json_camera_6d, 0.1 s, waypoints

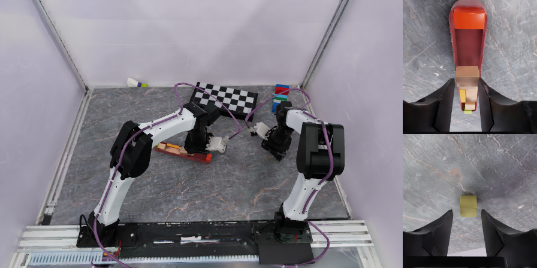R 325 84 1006, -7 54 84, 47 -73 50, 42. L -37 64 992, 8 56 82, -27 81 -52, 31. Camera 906, 0 -57 -82
{"right": {"position": [0.325, 0.084, 1.006], "rotation": [-0.882, -0.428, 0.199, 0.466, -0.727, 0.504], "gripper": 0.042}, "left": {"position": [-0.037, 0.064, 0.992], "rotation": [0.960, 0.177, -0.218, -0.268, 0.809, -0.523], "gripper": 0.031}}

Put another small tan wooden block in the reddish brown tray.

{"right": {"position": [0.325, 0.084, 1.006], "rotation": [-0.885, -0.425, 0.189, 0.459, -0.735, 0.499], "gripper": 0.043}, "left": {"position": [-0.038, 0.070, 0.999], "rotation": [0.961, 0.184, -0.208, -0.270, 0.796, -0.542], "gripper": 0.020}}
